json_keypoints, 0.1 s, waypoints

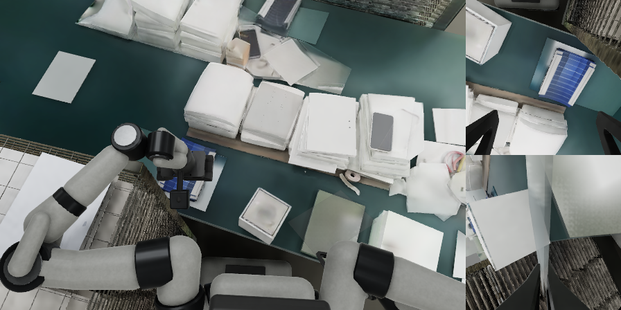R 152 -216 105, 55 60 -58, -49 -33 -81, 5. L 304 184 389, 1 -4 -100, -3 100 -4, 89. Camera 25 52 1212, 38 2 -92, 5 -100 0
{"right": {"points": [86.4, -288.2, 174.2, 158.4, -211.8, 114.7, 146.1, -220.1, 94.5]}, "left": {"points": [302.6, 189.2, 508.8, 302.5, 238.3, 386.5, 305.3, 129.4, 391.4]}}

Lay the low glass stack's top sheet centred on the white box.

{"right": {"points": [85.8, -288.7, 180.2, 159.4, -211.5, 124.4, 150.5, -217.7, 107.6]}}
